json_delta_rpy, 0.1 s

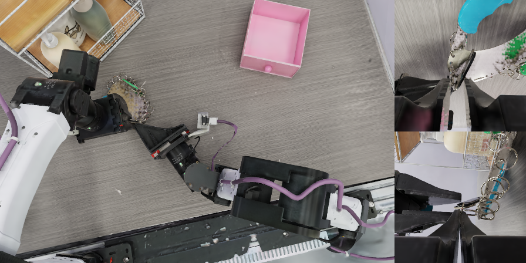R 294 119 90, 91 42 3, 7 -9 -99, 3. L 311 152 102, 1 -7 -100, 100 2 0, 14. Camera 149 21 745, 16 -4 -99, -21 -98 1

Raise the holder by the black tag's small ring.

{"right": {"grip": 0.00}, "left": {"grip": 0.16}}
